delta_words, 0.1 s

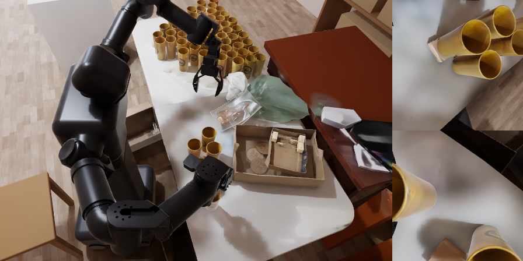R 72 1010 398, 0 100 0, 58 0 81, 61. L 51 931 854, -16 82 -55, -96 -1 28, 86. Camera 1154, 1 82 58, 100 -1 0

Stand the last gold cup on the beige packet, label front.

R right 3 up 3 away 14 cw 6 close 13 L right 0 tipaway 0 open 1
